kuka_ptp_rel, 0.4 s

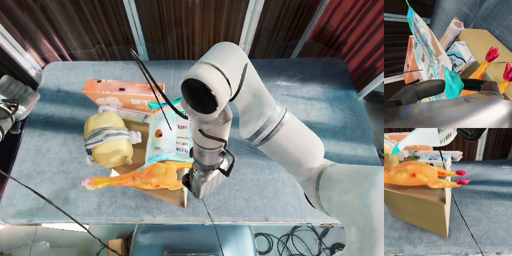R joints 104 -76 64 -45 110 115 -344, 380 -23 332, 71 36 -61, -52 -32 -79, 10, tips 6 99 103, -8 115 140, -16 79 91, -33 80 78, -49 79 65. L joints -56 -30 -31 -101 -49 31 137, 496 410 358, 2 44 -90, 100 -7 -2, 66, tips -10 84 134, 1 137 151, 11 78 90, 26 80 78, 42 87 67. Camera 180 -25 856, 47 1 -88, -3 -100 -2

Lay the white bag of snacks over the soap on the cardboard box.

R: PTP_REL {A1 2.02, A2 -2.53, A3 -1.01, A4 4.37, A5 -1.61, A6 -0.65, A7 -2.99}
R: GRIP(0.0)
L: GRIP(72.3)
